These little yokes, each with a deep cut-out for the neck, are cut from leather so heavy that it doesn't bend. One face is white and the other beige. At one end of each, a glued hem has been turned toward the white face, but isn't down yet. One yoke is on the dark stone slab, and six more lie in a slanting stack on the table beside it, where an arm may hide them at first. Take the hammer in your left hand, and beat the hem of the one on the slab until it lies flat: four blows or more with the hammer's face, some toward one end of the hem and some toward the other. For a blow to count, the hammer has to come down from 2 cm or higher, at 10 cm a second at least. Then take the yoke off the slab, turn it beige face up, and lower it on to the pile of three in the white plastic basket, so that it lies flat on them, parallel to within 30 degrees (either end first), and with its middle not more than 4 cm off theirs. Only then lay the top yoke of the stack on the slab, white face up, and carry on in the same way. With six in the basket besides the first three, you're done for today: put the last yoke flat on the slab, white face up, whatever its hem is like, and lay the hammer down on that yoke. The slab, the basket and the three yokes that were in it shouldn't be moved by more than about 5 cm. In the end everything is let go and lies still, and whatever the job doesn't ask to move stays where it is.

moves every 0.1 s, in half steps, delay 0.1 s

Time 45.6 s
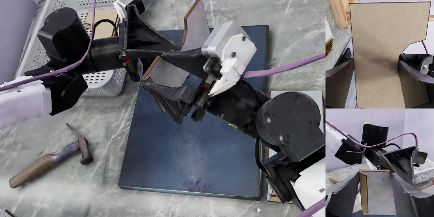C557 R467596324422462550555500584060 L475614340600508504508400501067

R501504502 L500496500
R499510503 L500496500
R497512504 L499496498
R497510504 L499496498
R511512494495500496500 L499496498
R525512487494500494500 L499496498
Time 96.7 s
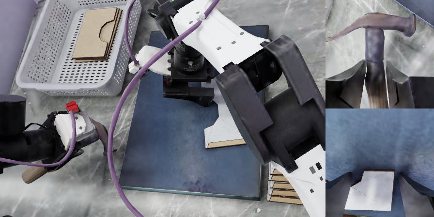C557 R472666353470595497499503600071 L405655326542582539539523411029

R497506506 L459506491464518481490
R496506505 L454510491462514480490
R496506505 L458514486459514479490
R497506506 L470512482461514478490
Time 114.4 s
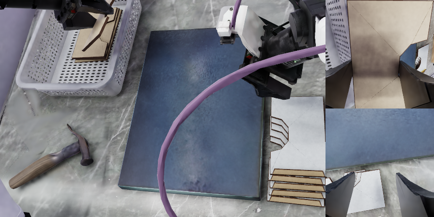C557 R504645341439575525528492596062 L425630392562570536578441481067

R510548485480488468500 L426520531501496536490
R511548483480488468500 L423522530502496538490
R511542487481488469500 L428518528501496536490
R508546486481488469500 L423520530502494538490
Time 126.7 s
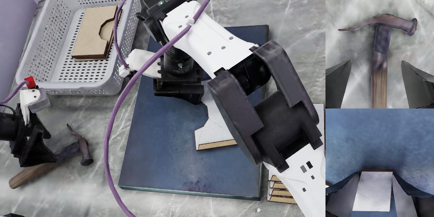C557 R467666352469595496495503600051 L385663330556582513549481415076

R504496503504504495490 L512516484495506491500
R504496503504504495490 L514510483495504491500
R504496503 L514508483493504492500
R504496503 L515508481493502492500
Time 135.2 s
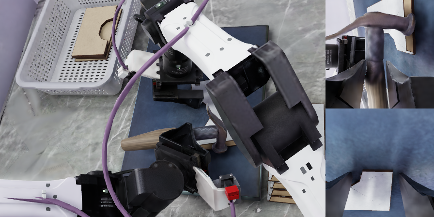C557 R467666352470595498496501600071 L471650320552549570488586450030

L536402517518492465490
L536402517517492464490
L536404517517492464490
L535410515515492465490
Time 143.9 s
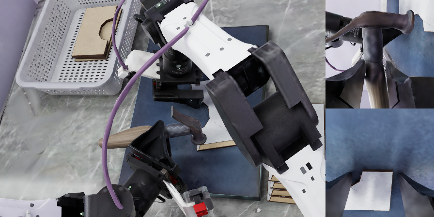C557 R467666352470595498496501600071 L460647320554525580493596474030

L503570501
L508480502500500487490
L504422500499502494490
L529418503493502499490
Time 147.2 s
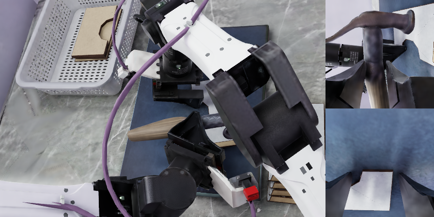C557 R467666352470595498496501600071 L476642321548532582489595469030

L492544498512492498490
L489568497508494498490
L484588495507496501490
L481570494507496501490
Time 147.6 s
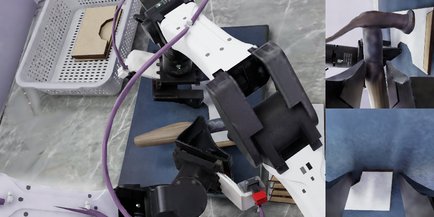C557 R467666352470595498496501600071 L478651322546530584490595471030

L483486493506498499490
L484424491
L481406490504502507490
L485396490
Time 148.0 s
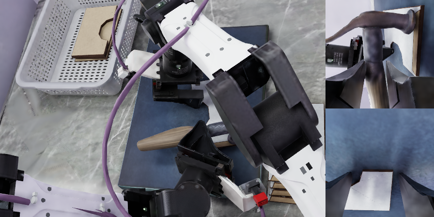C557 R467666352470595498496501600071 L476648322545528585493596473030

L493448492
L491510491503502510490
L486564492502502512490
L486594492502502512490
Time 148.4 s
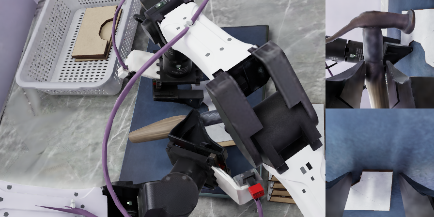C557 R467666352470595498496501600071 L477641322546526585496596473030

L485610492503502510490
L486582492504502507490
L491490491
L490424490
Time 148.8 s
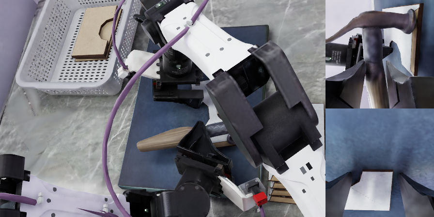C557 R467666352470595498496501600071 L477653323544526586495596474030

L488406491501504506490
L489396492
L494448494
L490512494502502508490
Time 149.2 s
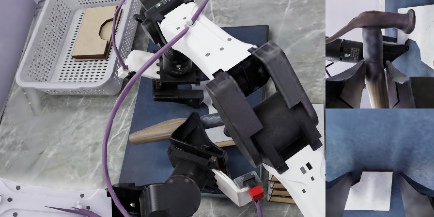C557 R467666352470595498496501600071 L477639323546524586498597474030

L487568493500504513490
L487598493500504513490
L485612494501502511490
L487582493503502505490
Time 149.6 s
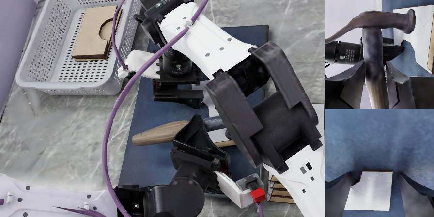C557 R467666352470595498496501600071 L476651322544528585491596473030

L492492493
L489426492
L456408490501506506490
L428396489
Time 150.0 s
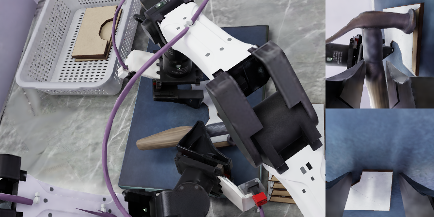C557 R467666352470595498496501600071 L476648322545527585493596473030

L409446488
L398516487502502512490
L415560490500502521490
L443584492501502518490
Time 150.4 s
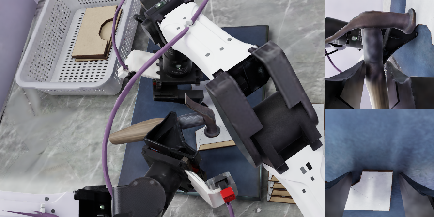C557 R467666352470595498496501600071 L463642321545526585494596473030

L472578495501502506490
L489586497
L489574497
L489492497
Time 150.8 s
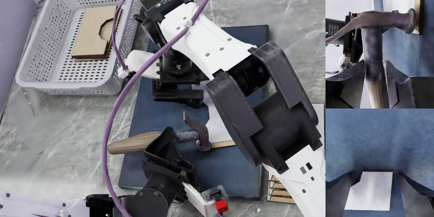C557 R467666352470595498496501600071 L461653321544527586493596474030

L487424493
L485408492501504506490
L485402494
L490466494501502506490
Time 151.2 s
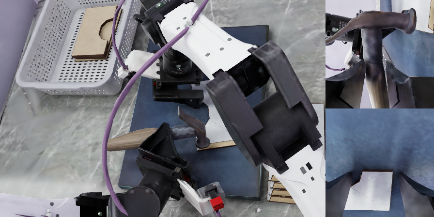C557 R467666352470595498496501600071 L462640321547524585498597474030

L485534494501502515490
L483582493501502518490
L483606493501502515490
L483610493500502509490
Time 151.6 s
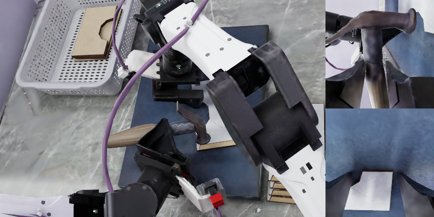C557 R467666352470595498496501600071 L461647321545527585492596473030

L488574495
L494482497503502494490
L489426492
L485408490501504506490
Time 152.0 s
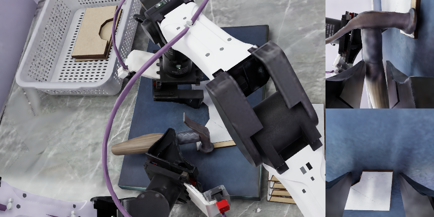C557 R467666352470595498496501600071 L461652321545527585493596473030

L486402492
L492464493501502506490
L485532494501502515490
L483584493501502518490
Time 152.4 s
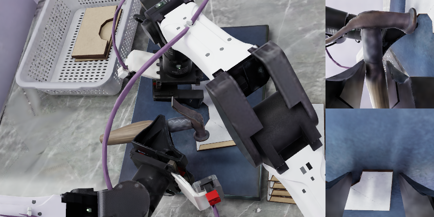C557 R467666352470595498496501600071 L462638321547524585498597474030

L483606493501502515490
L483610493501502511490
L487574493
L493482495503502494490
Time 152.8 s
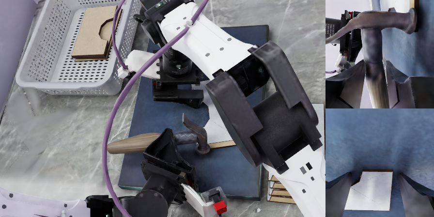C557 R467666352470595498496501600071 L461653321544526586493596474030

L488426491
L514422497496504505490
L542430502492502502490
L565466506488502507490
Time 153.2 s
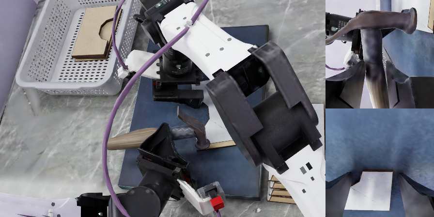C557 R467666352470595498496501600071 L465641321546524585499596473030

L542508502488504516490
L524528503488502520490
L516528505489502517490
L523516505491502512490
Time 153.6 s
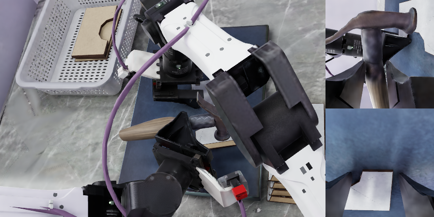C557 R467666352470595498496501600071 L472640322546531583494595468030

L525504504492502507490
L522502502494500506490
L514506501494500506490
L512508500497500506490
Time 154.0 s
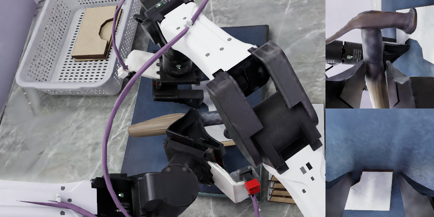C557 R467666352470595498496501600071 L477639323547534582494593465030

L510508501497500506490
L511506503497500506490
L509504504
L504504503
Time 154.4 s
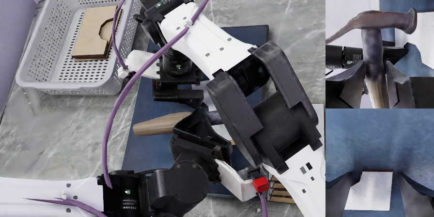C557 R467666352470595498496501600071 L480640323547536581493593463030

L498506501
L495506498
L495504498
L496504500
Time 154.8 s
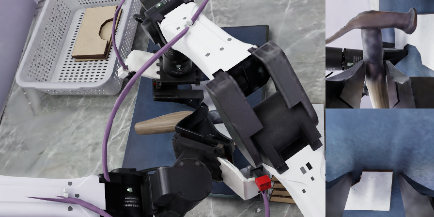C557 R467666352470595498496501600071 L480640323546536581492592463030

L497502499
hold
hold
hold
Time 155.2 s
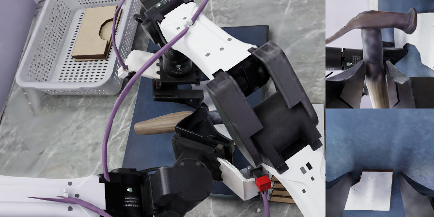C557 R467666352470595498496501600071 L480640323546537581491592463030

hold
L477504496492496498490
L458508493484494495490
L429514491474492494490
L407512489466490491490
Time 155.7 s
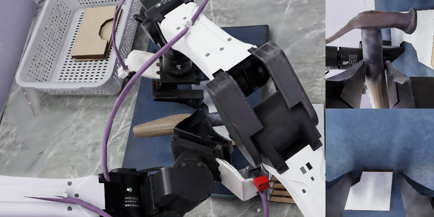C557 R467666352470596498496501600071 L477642323545541579492590458030

L405512488467490493490
L403520485464490492490
L401534481461492496490
L403542480462494498490
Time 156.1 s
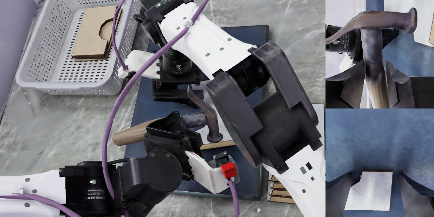C557 R467666352470596498496501600071 L465641322543550575501583444030

L400540479461492499490
L401538477460492497490
L407536476461494499490
L402540474460494497490
